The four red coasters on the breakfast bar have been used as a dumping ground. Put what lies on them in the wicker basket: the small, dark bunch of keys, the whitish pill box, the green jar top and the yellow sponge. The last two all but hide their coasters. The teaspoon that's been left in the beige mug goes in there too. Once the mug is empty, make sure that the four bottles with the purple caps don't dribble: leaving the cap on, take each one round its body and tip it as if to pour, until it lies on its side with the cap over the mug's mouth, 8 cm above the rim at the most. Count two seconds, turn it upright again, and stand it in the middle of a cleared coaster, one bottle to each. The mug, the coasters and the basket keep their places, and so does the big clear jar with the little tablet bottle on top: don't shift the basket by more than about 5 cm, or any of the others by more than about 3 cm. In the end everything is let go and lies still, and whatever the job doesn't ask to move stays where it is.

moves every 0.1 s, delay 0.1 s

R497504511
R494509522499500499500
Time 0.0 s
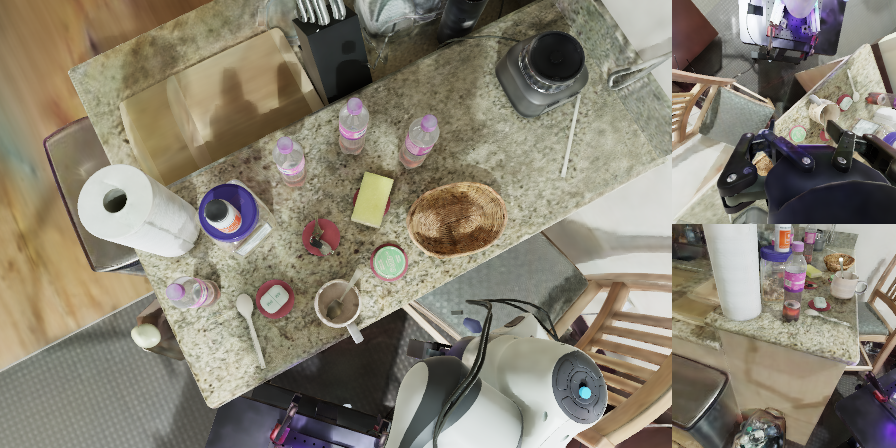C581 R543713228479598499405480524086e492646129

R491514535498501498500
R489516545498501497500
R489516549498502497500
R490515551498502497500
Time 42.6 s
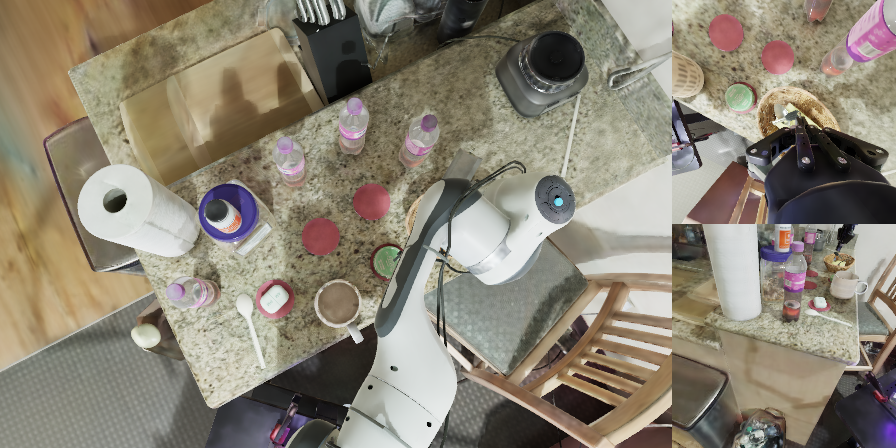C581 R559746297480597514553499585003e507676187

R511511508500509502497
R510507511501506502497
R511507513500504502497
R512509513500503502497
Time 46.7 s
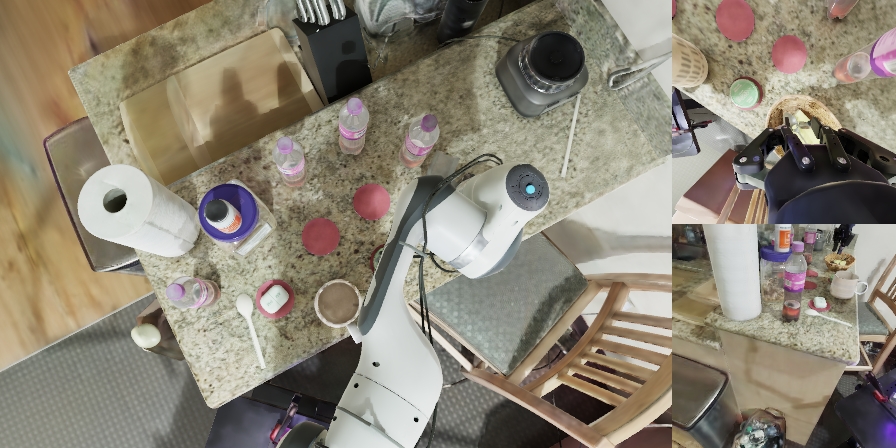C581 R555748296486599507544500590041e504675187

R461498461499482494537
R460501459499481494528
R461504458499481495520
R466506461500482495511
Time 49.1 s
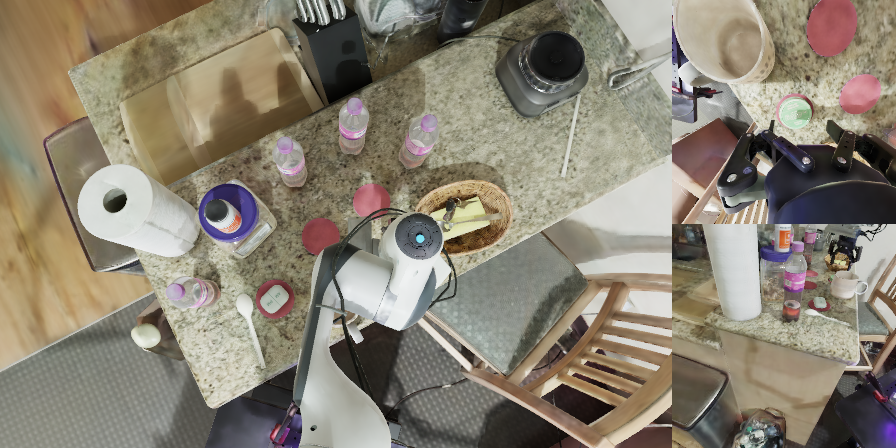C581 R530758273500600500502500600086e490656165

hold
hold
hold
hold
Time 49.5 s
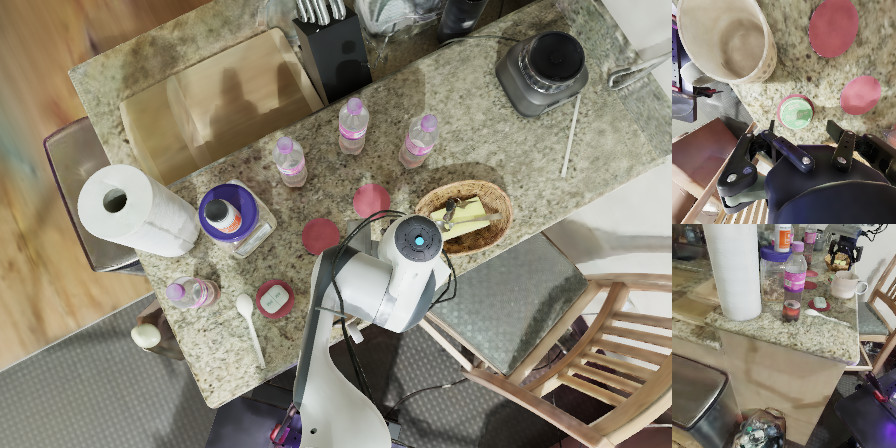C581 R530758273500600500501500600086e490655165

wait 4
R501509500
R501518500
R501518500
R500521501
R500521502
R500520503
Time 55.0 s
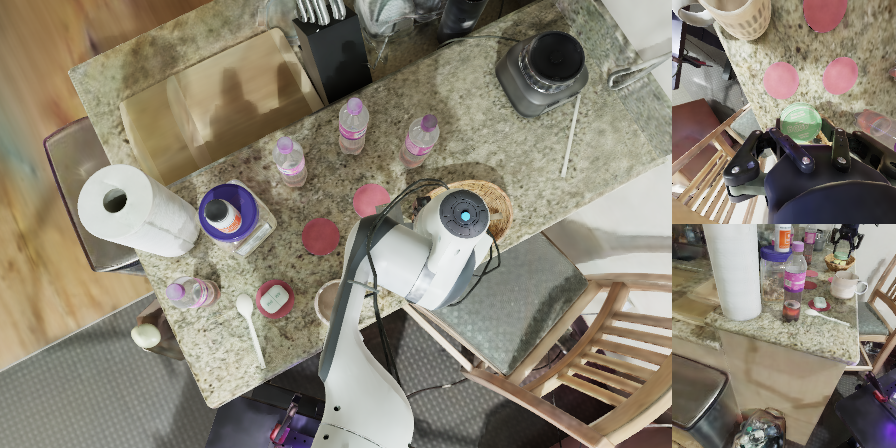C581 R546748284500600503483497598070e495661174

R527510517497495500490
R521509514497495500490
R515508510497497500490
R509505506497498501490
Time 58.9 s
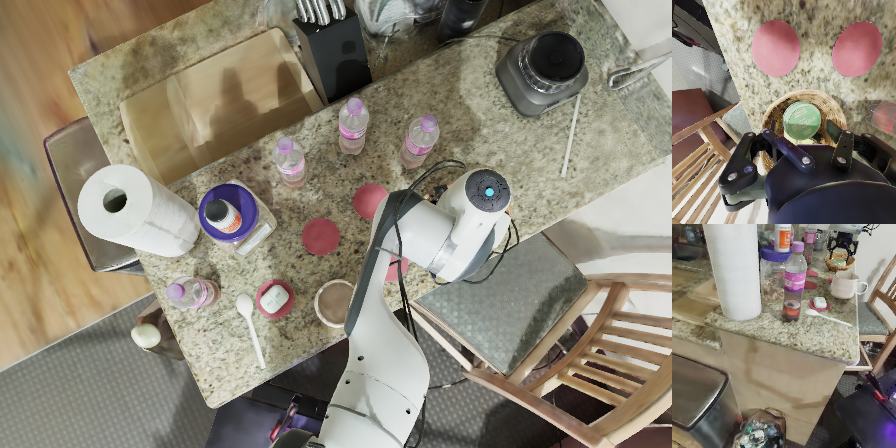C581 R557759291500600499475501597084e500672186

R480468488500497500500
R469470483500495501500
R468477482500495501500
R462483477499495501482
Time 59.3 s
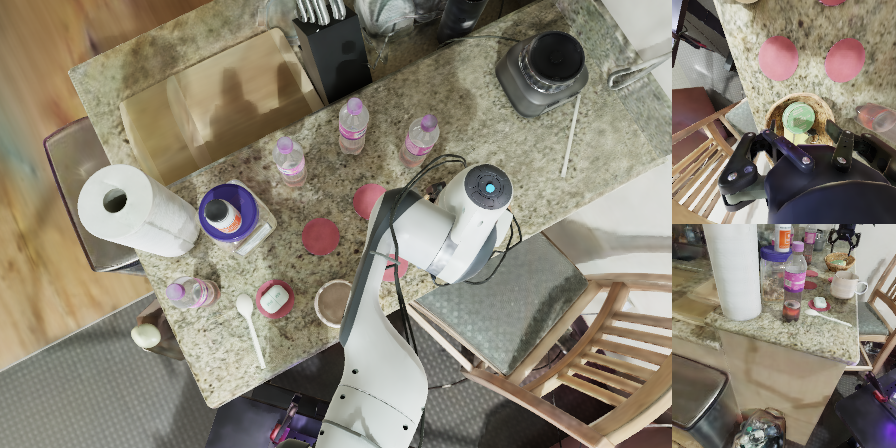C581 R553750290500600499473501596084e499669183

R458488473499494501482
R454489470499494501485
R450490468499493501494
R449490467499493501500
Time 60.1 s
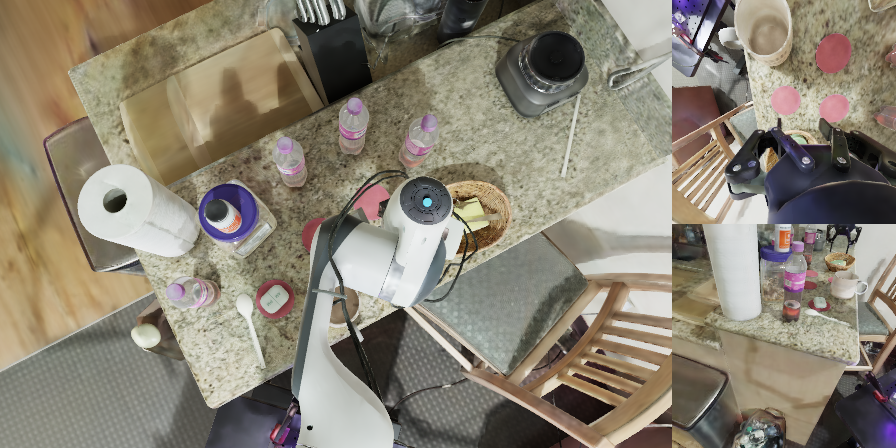C581 R529741279500600496460504592065e491657168

R452498469501493501500
R452499469501493501500
R453499469502493500500
R453500468502492500500
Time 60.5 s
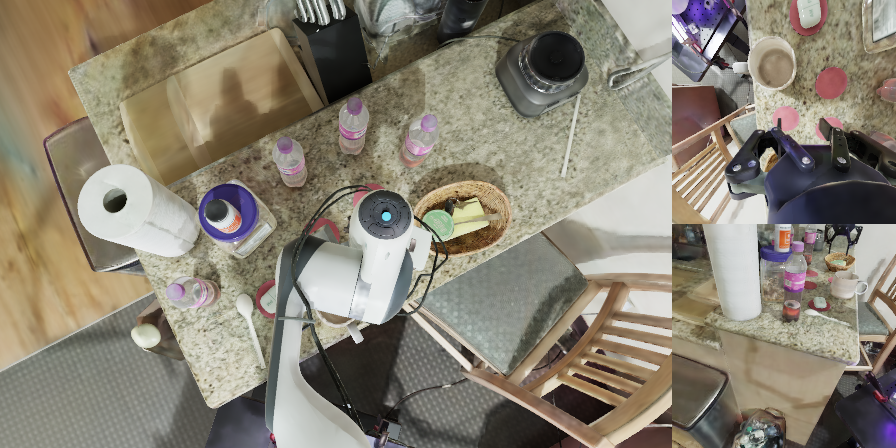C581 R517739273500600494454506589065e489653161

R454500467503492500500
R455500467503493500500
R456501466504493501500
R456502466504493501500
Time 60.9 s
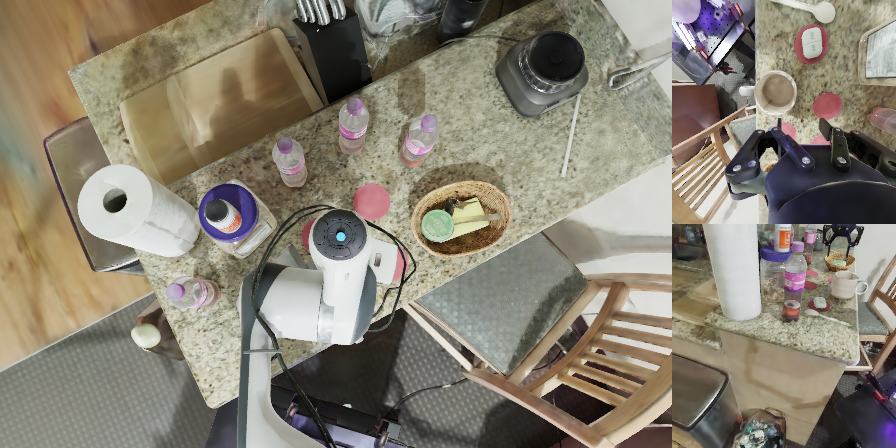C581 R503738266502600493447507585065e487650152

R456503466504493501500
R455506468504492501500
R455510470504492501500
R457512473504492501500
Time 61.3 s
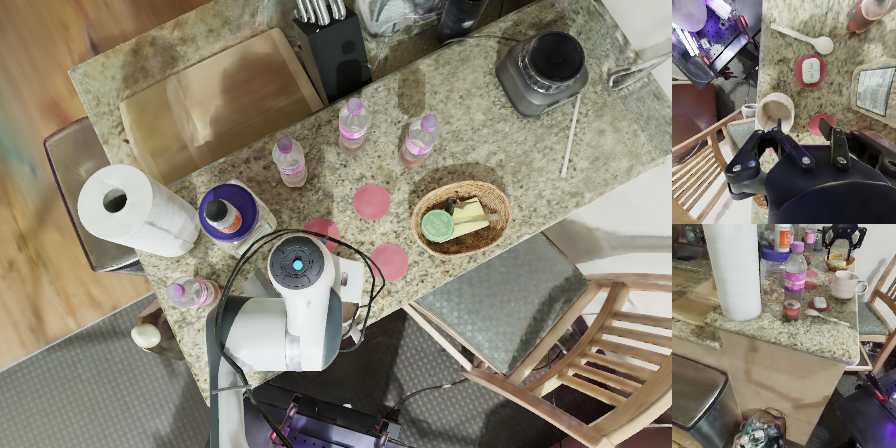C581 R490737258502600495441506581065e487648143

R458520479504492501500
R459526484504492502500
R465527488504492502500
R471530493503493502500
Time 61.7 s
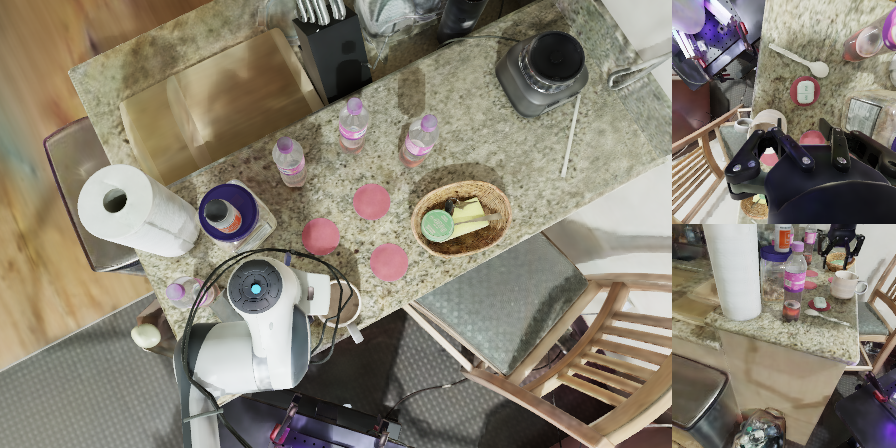C581 R476741252503600497434504575065e486647137

R478529496503495503500
R482527499502496503500
R485525501502496503500
R486522501501497503500
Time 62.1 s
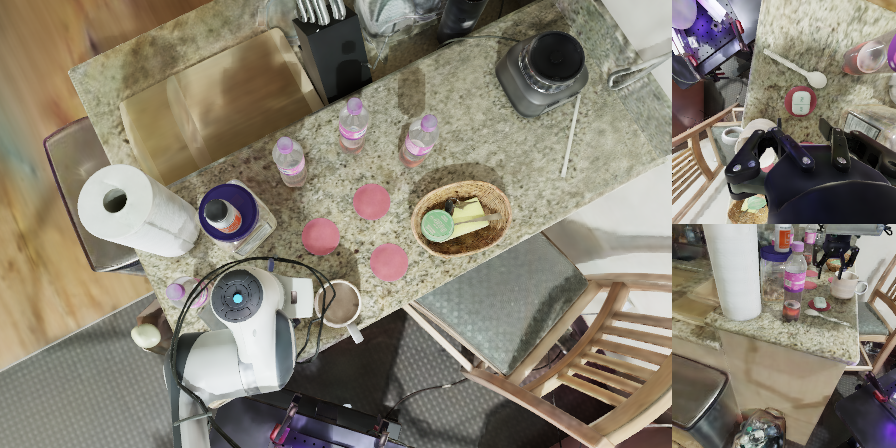C581 R470747251503600499430503572065e485647138

R488520501501497503500
R490518501501498503500
R491518501501498503500
R492517501501498503500
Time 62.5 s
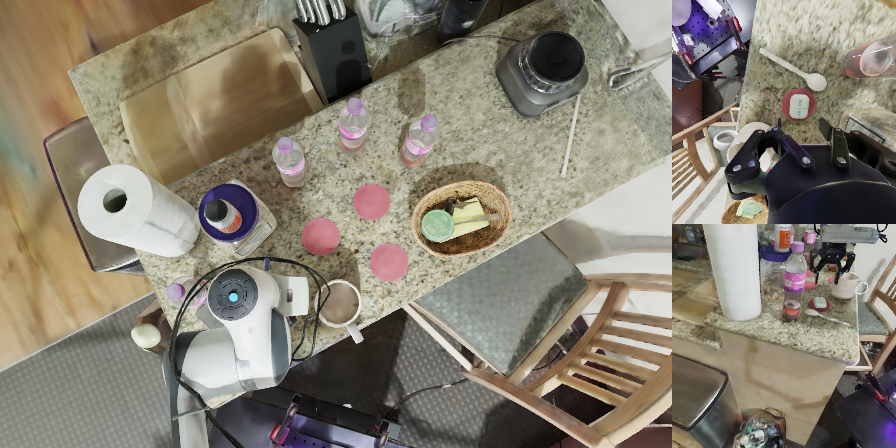C581 R468751252503600499429503571065e484647140

R492517500501498504500
R491517500501498504500
R492515500501498504500
R492512499501498503500
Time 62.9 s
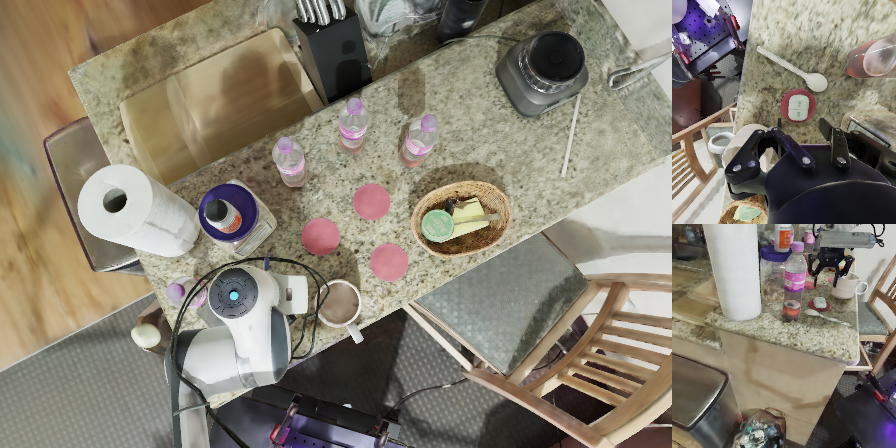C581 R468753252503600499429503571065e484647141

R493509499501498503500
R493508499502498503500
R494507499502498504500
R494507498501498503500
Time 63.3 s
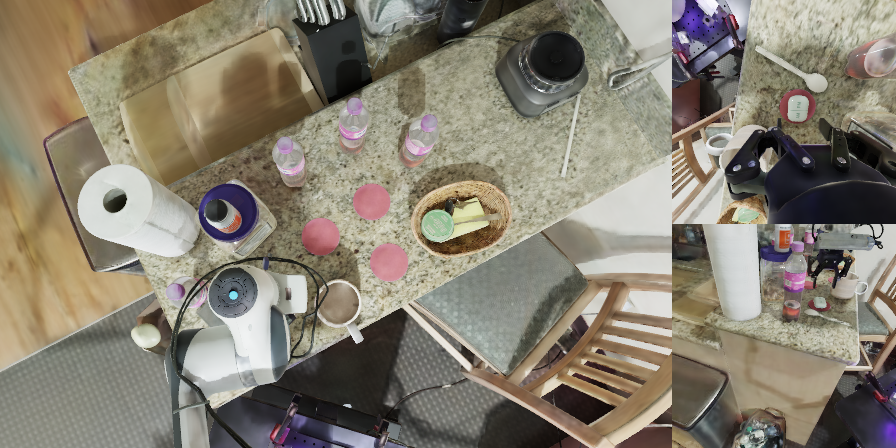C581 R467754253503600499429503570065e484647142

R495506497501499503500
R497504498
hold
hold
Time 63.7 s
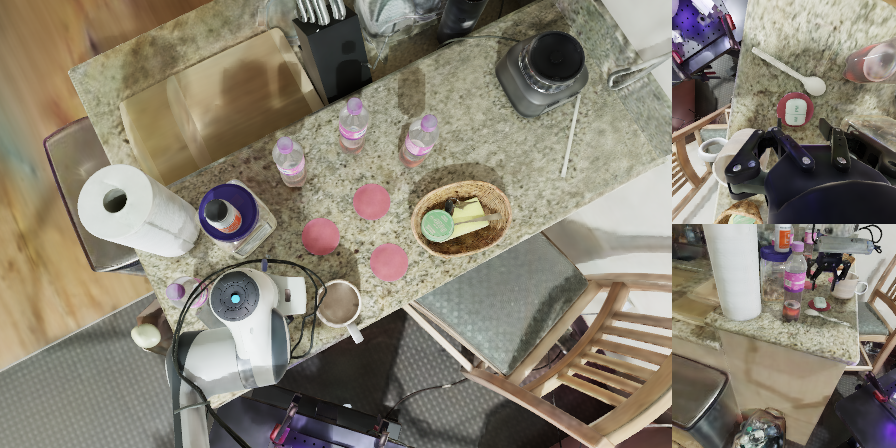C581 R466756253501600500428501570065e484647142

R501498499
R501497499
R500497499
R500498499
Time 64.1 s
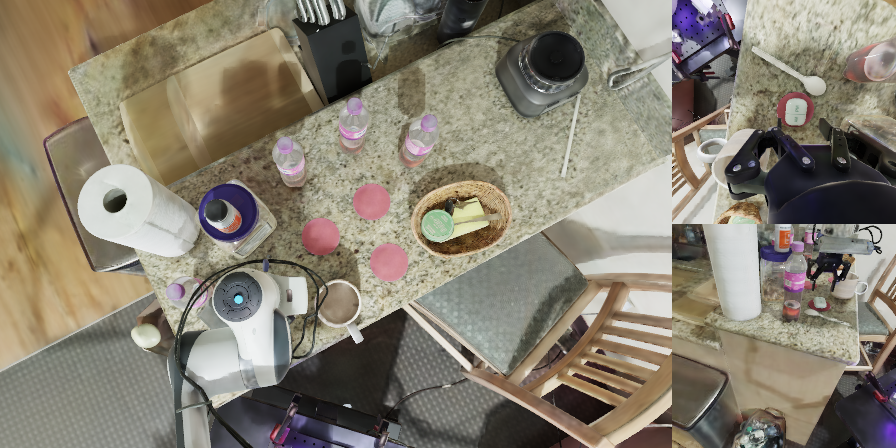C581 R466757253500600500428500569065e484647141

hold
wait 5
R500509499499502500500
R500518499499504500500
R500518500500504500500
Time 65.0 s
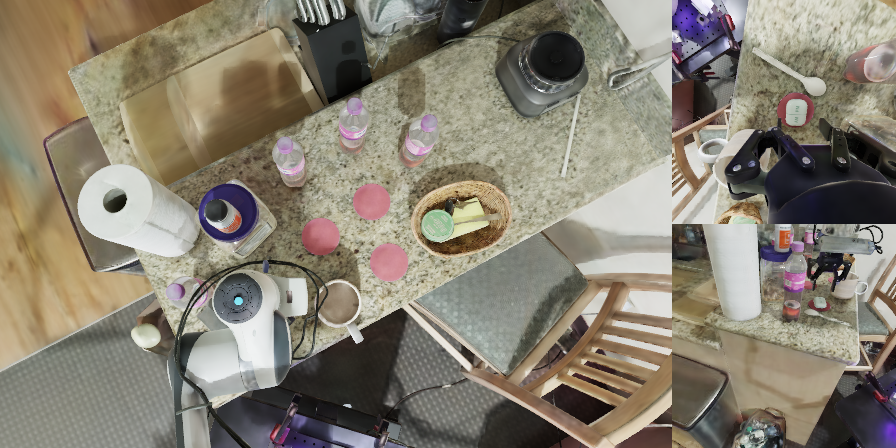C581 R466757252500600500428500570065e484647141

R500521502500505499500
R500522504500505499500
R499521505500505499500
R499519506500504499500
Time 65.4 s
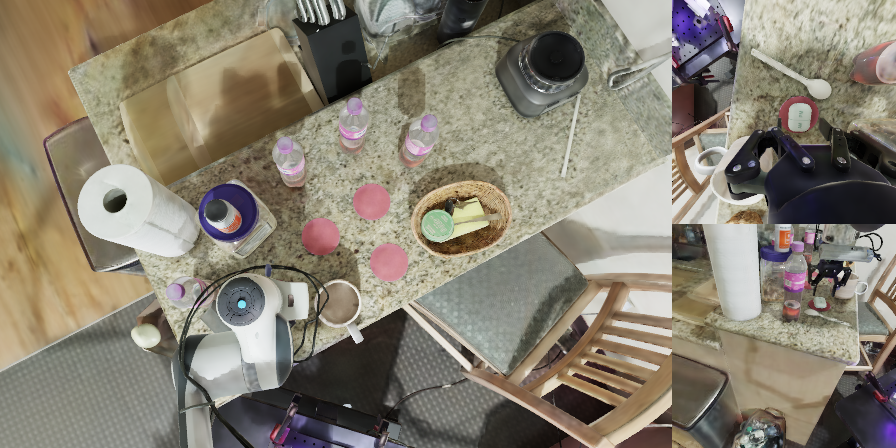C581 R466761251500600500430500571065e484647142

R499517506500503500500
R499515506
R499515506
R500512506
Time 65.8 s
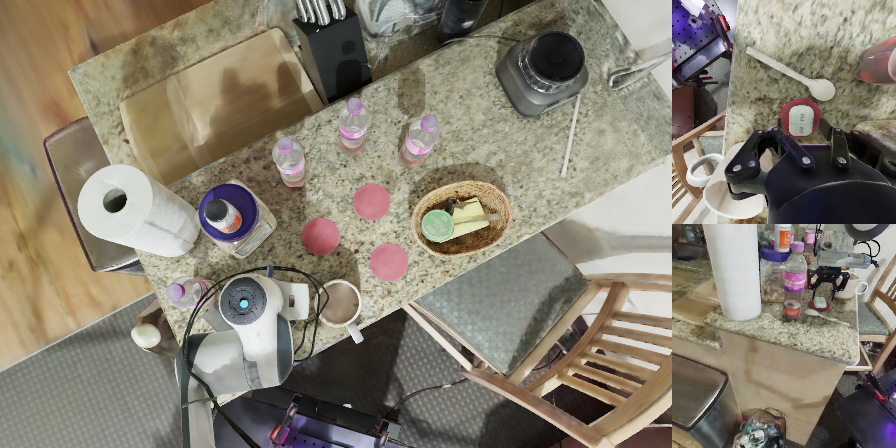C581 R466765251499600499431500572065e483648144

R500512505
R500511505
R500509505
R500508506
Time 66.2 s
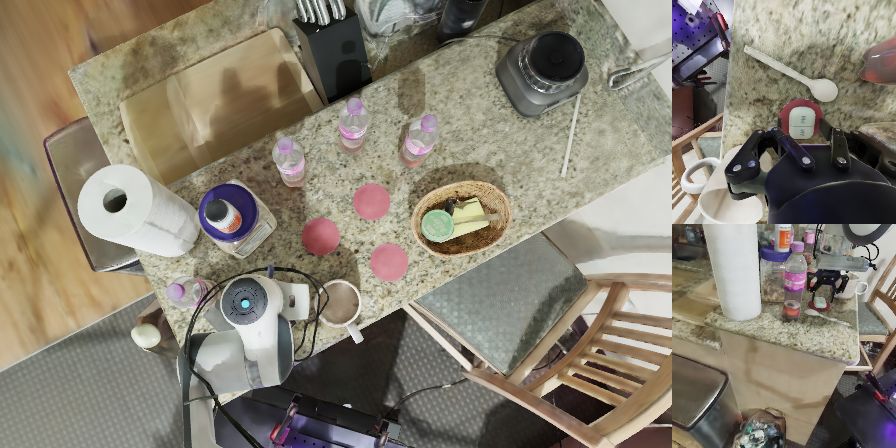C581 R466767251499600499431500573065e483648145

R500506506
R500505506
R500505506501502499460
R500506506501502499460
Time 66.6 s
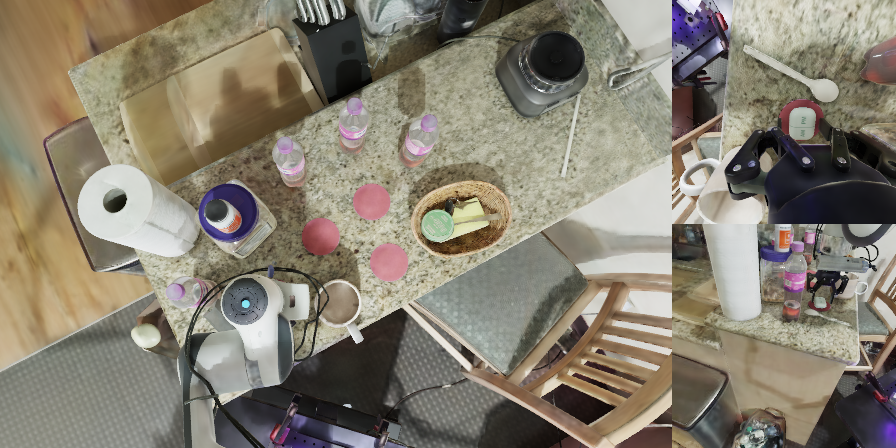C581 R466768251499600500431500573064e483648145

R500506505500501499460
R500504503500501499460
R500502502500501499460
R500502502500500499460
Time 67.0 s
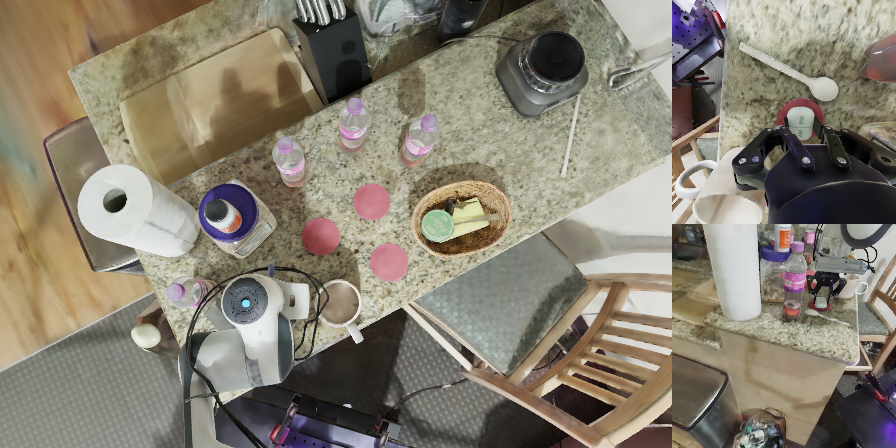C581 R466769251499600500432499573045e483648146

R500502502500500499460
R500502502
R500502502
R500502502
R500502502
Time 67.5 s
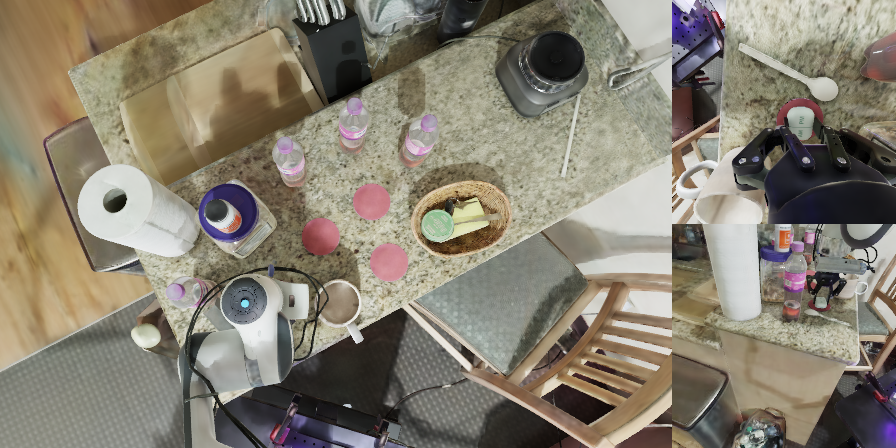C581 R466769251500600500433500574045e483648146

R500502502
R500502502
R500502502
R500502502
R500502502
R500502502
R500502502
R500502502
R500493502
R500483502
R501474502
R503465499
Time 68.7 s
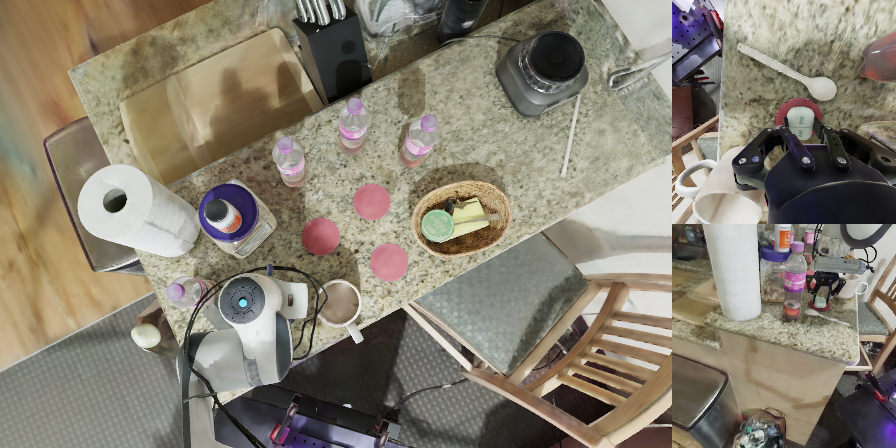C581 R466769252500600501432500574045e483648146

R510452495500498501490
R515441490501497502490
R526430488501494502490
R535424487502492503490
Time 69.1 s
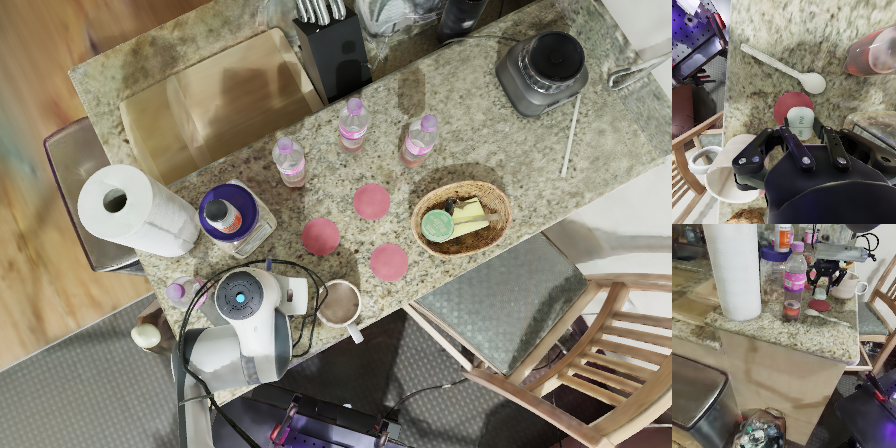C581 R467759254500600501432499573045e484648143

R545431492501491503490
R551442497500492503490
R551460504498493502490
R548475509496494501490
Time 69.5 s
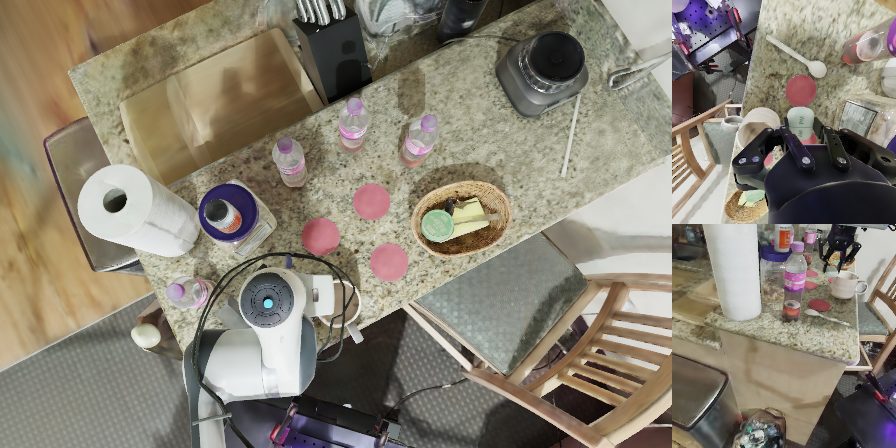C581 R479741255498600504428496570045e487647136

R545484514495494501490
R530490511496495501490
R529494514496495501490
R531495515495496501490
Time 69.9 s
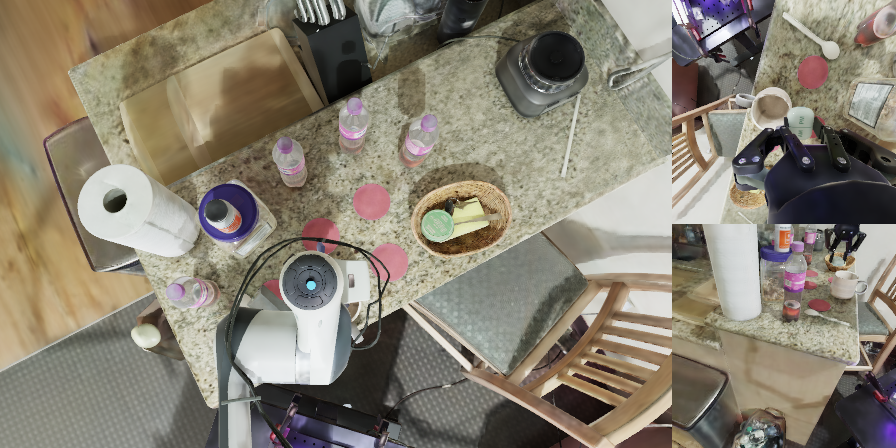C581 R491738259499600502427498568045e488647139

R536495518495496502490
R529493514496497502490
R530494515496497503490
R531495516496496503490
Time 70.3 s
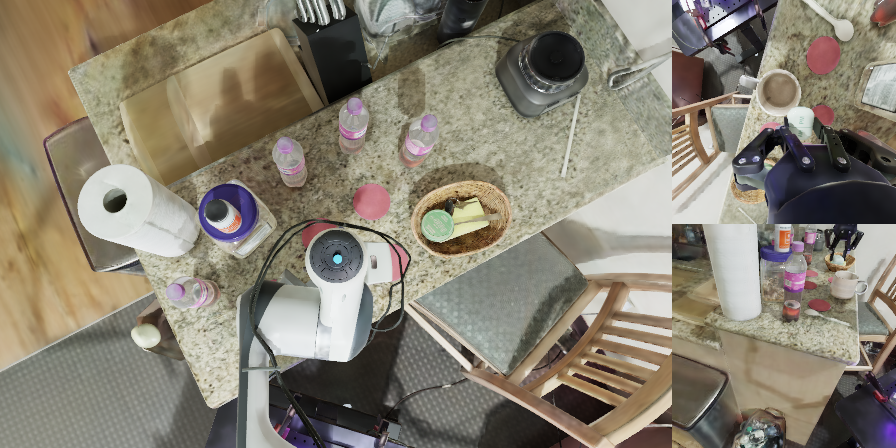C581 R502739265500600499425501567045e488649148

R535495518496496503490
R527493514497497503490
R529494514497497503490
R530494515497496503490
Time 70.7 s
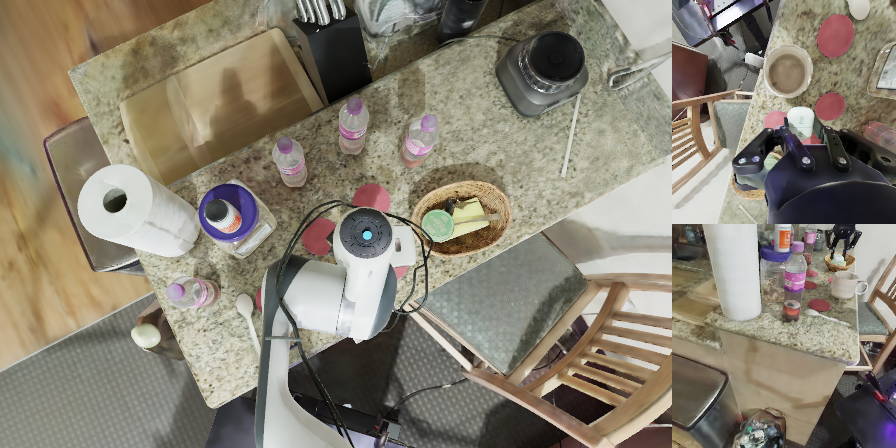C581 R511741269501600496425503566045e488651155

R536494517497496503490
R528492513498496503490
R530493513498496503490
R532493514499496503490
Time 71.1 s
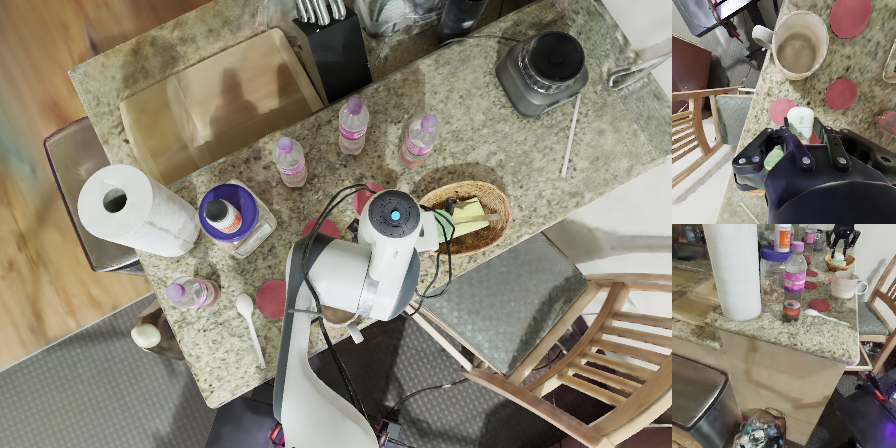C581 R522743275501600494424505565045e490655164

R537493515499496503490
R528491511499496503490
R530492511499496504490
R532492512500495504490
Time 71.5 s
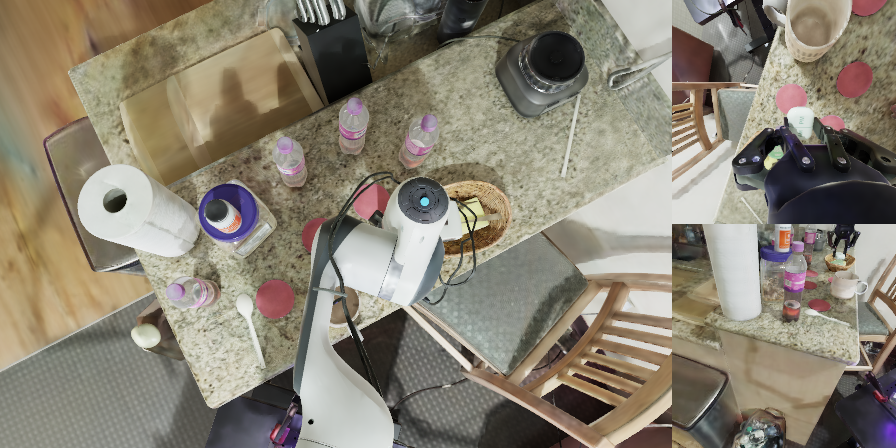C581 R531745278502600493423506564045e492658170

R538493514500495503490
R529491510500496503490
R531493511501496503490
R532493513501495503490
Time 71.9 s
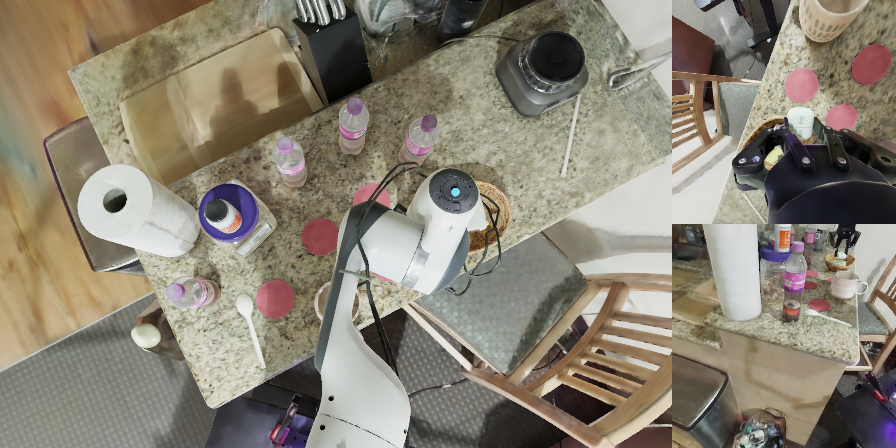C581 R543747282501600493422505562045e496664177

R537494514502494503490
R528492511501495503490
R530493511501495503490
R532494513502495502490
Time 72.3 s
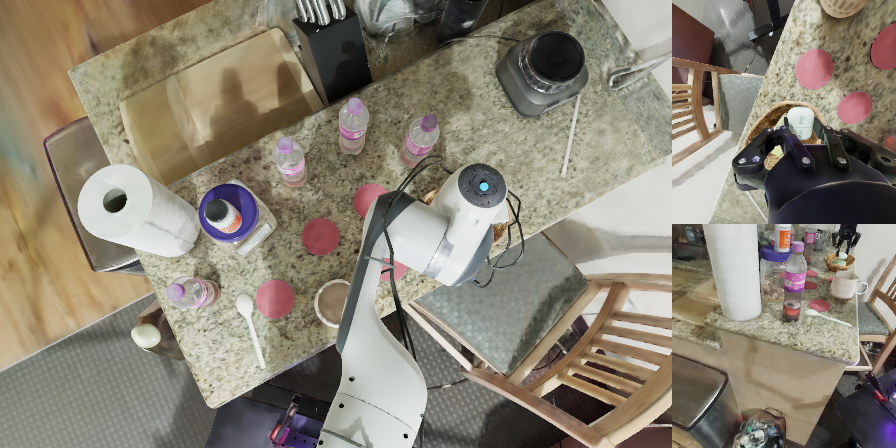C581 R553750286501600494420504560045e500669182

R537495515503494502490
R528493511502495502490
R529495512502495503490
R529496513502495502490
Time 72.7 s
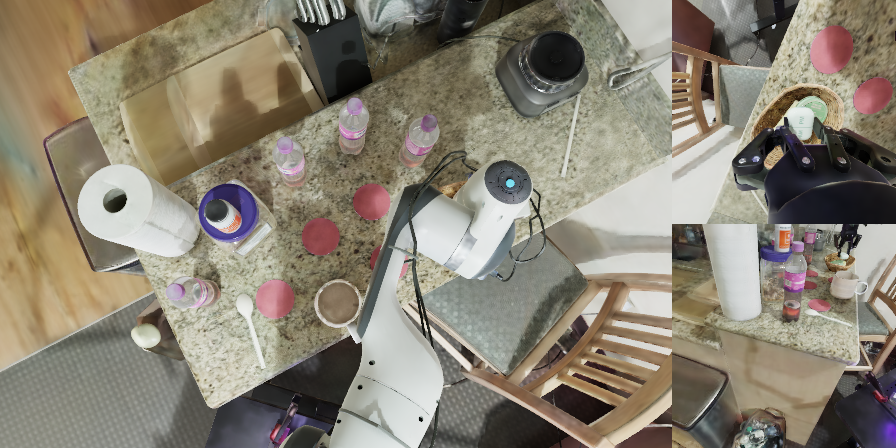C581 R563752289502600496419504558045e504674186

R529496514503495502490
R521493511503495502490
R516495510502495503490
R511494509502495503490
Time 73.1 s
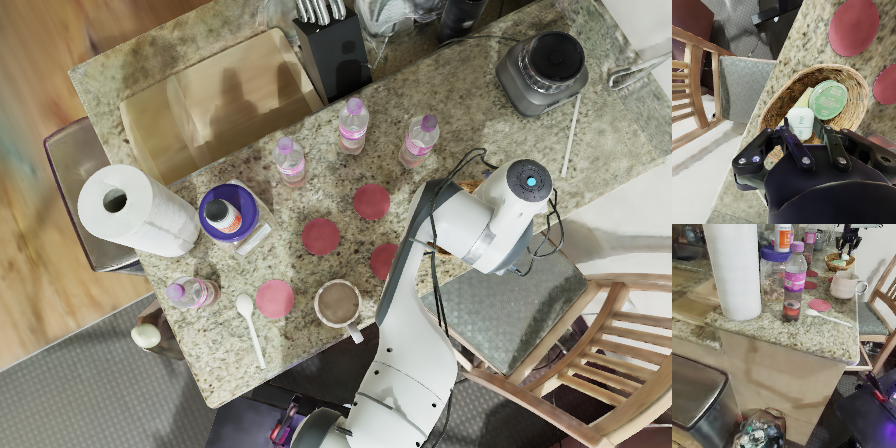C581 R573757292502600497418503557045e510682190

R509493508502496502490
R508493507502496502490
R505490505502496502490
R501489504502496502490
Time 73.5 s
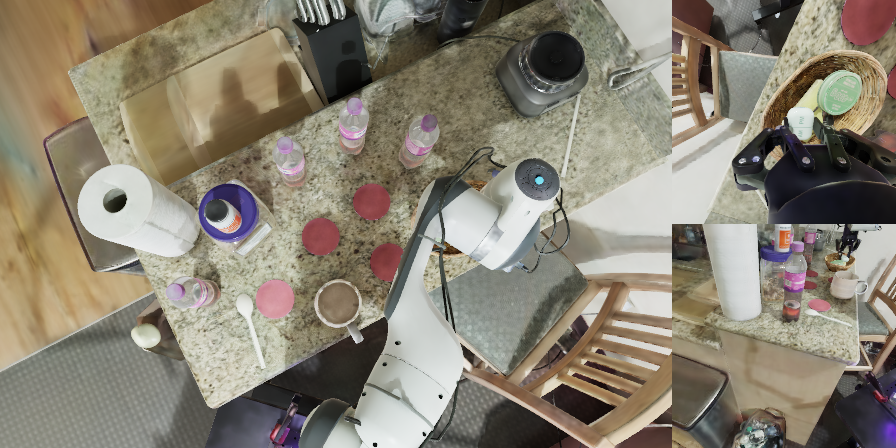C581 R577760294502600498417503556045e513686192

R498490502502496503490
R497493501502497503490
R497496501502497503490
R497499501501497502490
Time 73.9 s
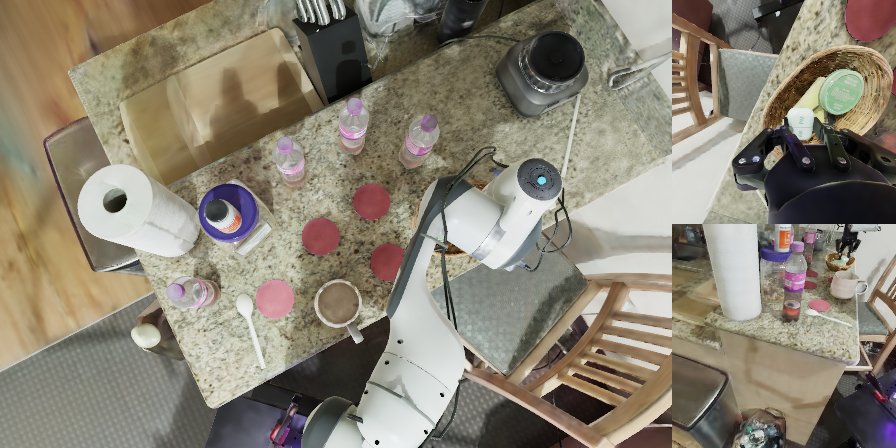C581 R578760294502600499417502556045e513687193

R497499501501497502490
R497498501501497502490
R497498501501497502490
R497498501501497502490
R497498501501497502490
R497498501501497502490
R497498501501497502490
R498498500
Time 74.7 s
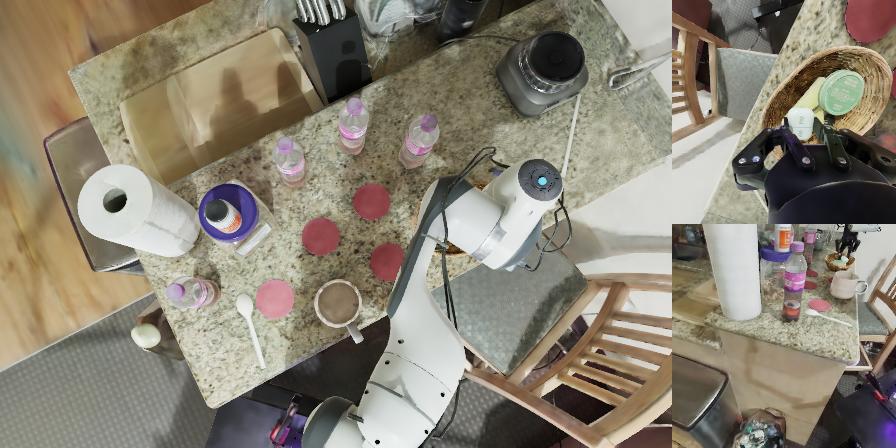C581 R577761294501600499416501555045e514687193

R499497500
R499497500
R499497499
R499497499
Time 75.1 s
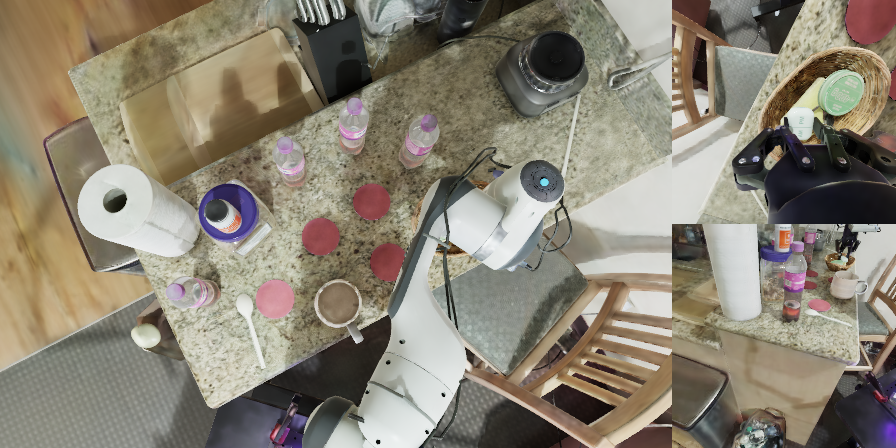C581 R577761295500600500415500553045e514688193

R499497499
R499497499
R499496499500500500514
R499496499500500500513
R499496499500500500513
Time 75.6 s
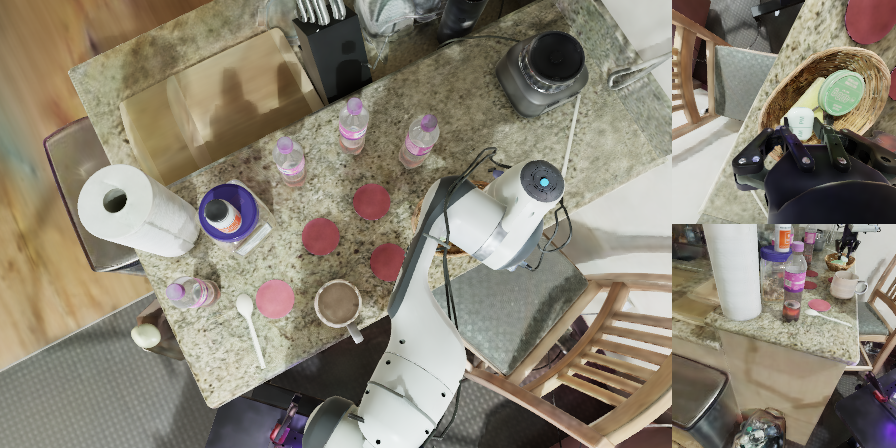C581 R577761295500600500415500553045e514688193

R499496499500500500508
R500488499
R499479499
R495471502502499500500
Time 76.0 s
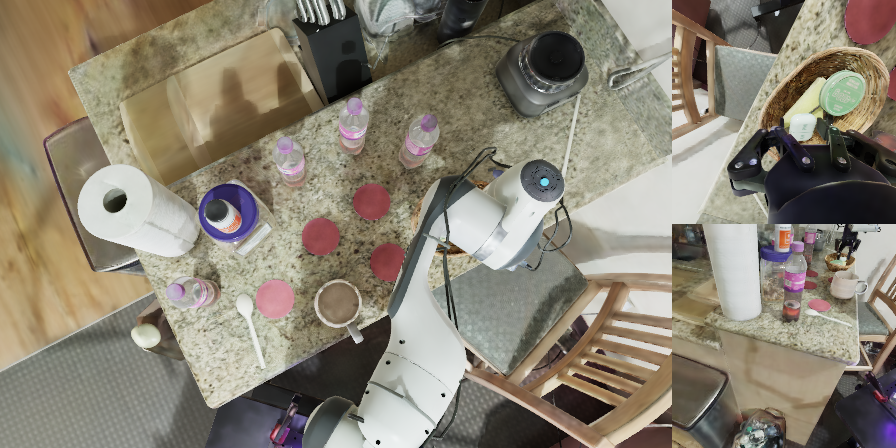C581 R577760295500600500415500553058e514687193

R490467505505497499500
R480467510509494499500
R469470515512491499500
R470479512511492499500
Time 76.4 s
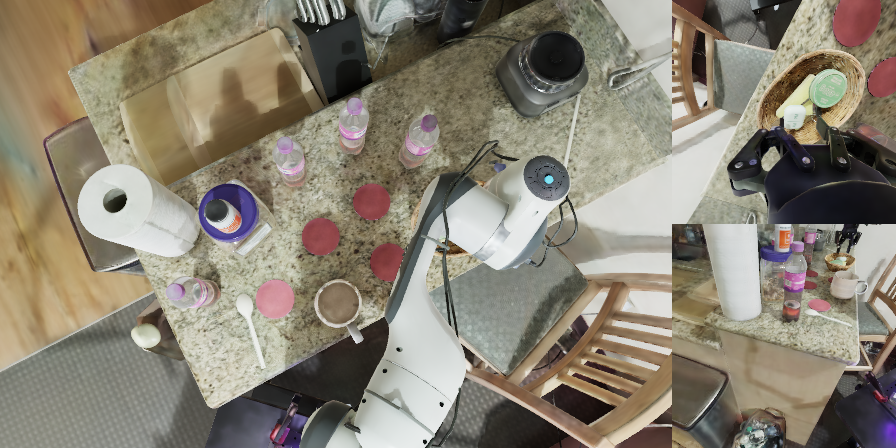C581 R575751298501600505413498550058e512684191

R464484510512491499529
R462486510513490499529
R464489507512490499526
R461489506513490499517
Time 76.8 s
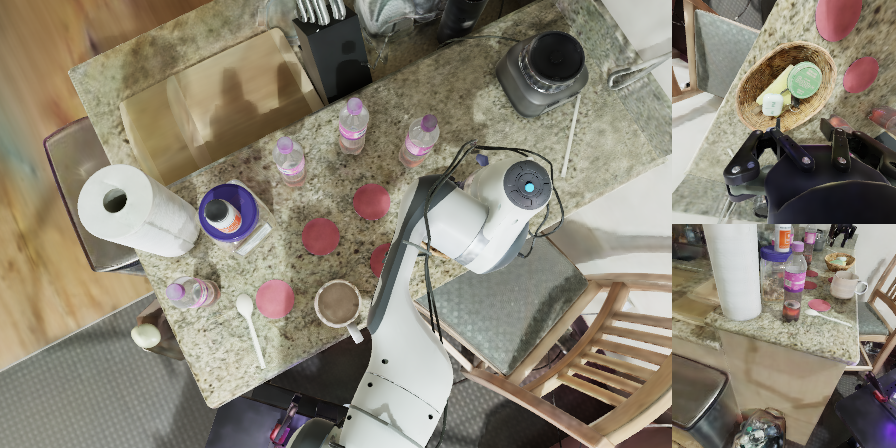C581 R565745305501598518409494540073e507677187

R458489507514490499509
R460491505514490499500
R457492503514490499500
R455492502514490499500
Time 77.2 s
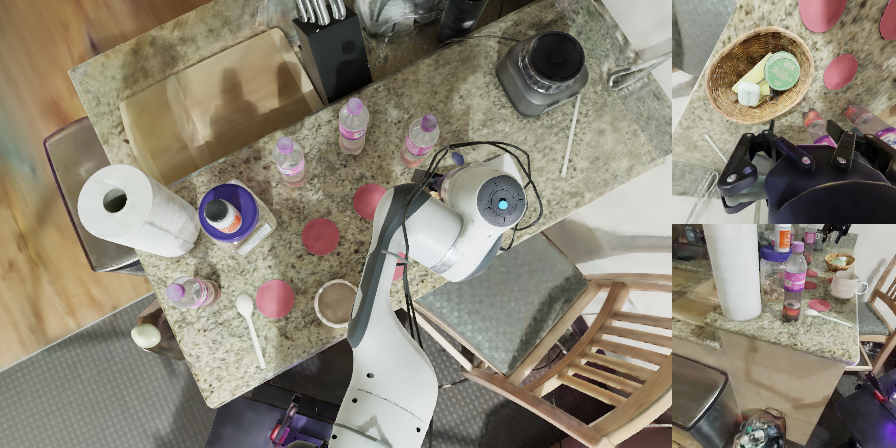C581 R556742310500595530405490531086e503670183

R456492501514491499500
R454492500514491498500
R453491499515491497500
R454491497514491497500
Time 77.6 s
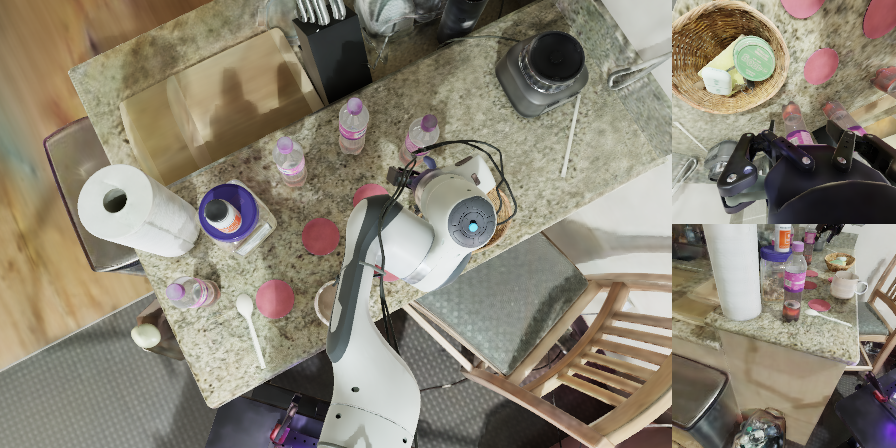C581 R542739316496589545403487518086e499664177

R454491498515491496500
R455490500516492495500
R460490500515493495500
R462490505515493494500
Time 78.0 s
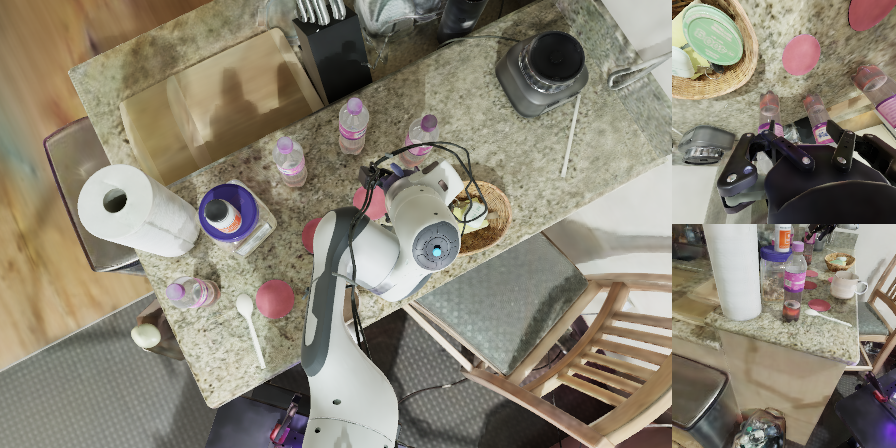C581 R527736319494581558401487507086e495661173

R465489510515493493500
R472490511514494493500
R477492513512496494500
R484495513511497494500
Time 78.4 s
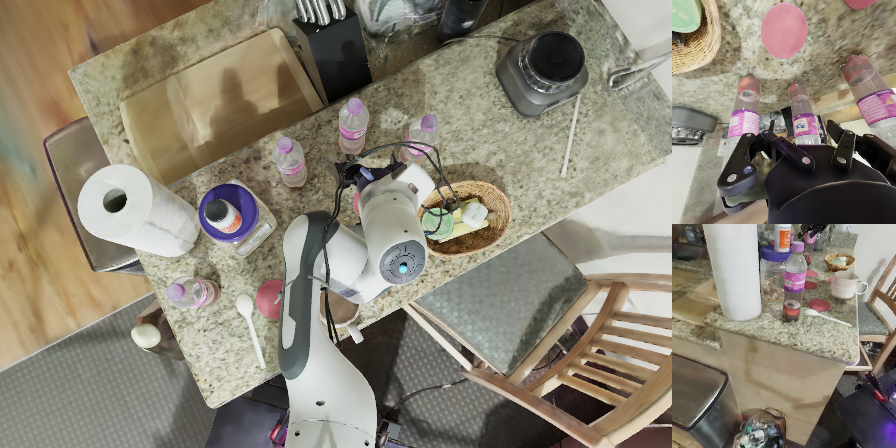C581 R516732324492572569400492498086e493660172

R490497514509498494500
R494500514508498495500
R498501511506499496500
R501502511505499497500
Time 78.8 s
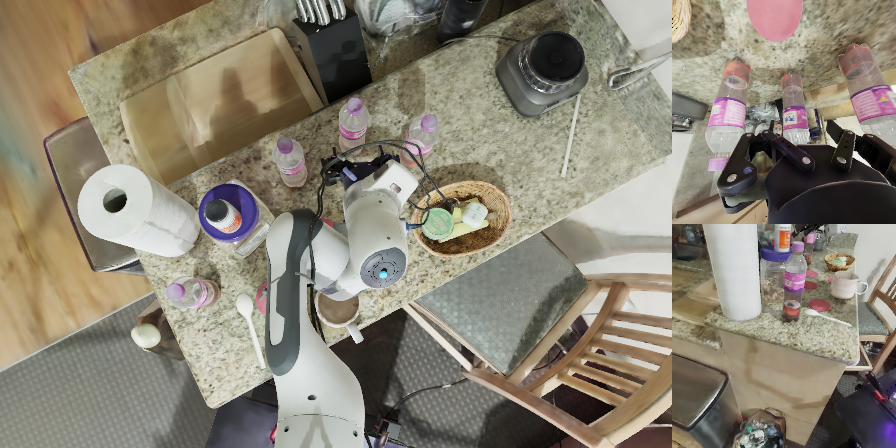C581 R510731328493566575400496494086e492660173

R503501512504500497500
R503501514504500497500
R502501515504500497500
R502502516504500498500
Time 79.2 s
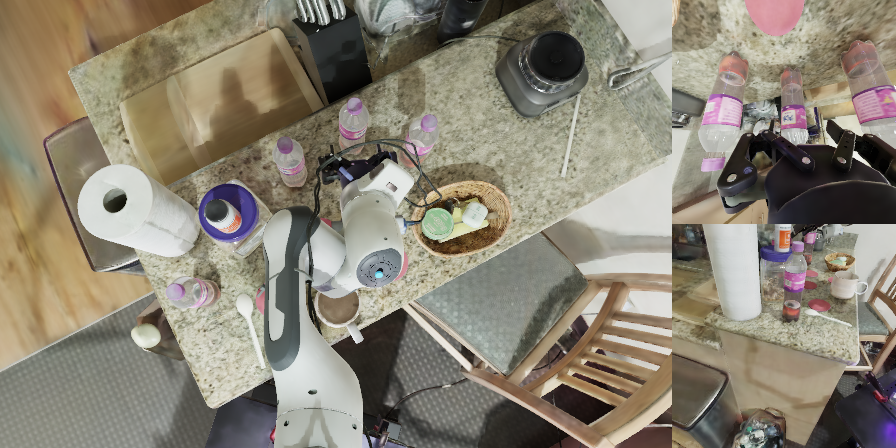C581 R509731330493564576400498493086e492661174

R502502515504500498500
R504502512503500498500
R505501509503501498500
R505500507
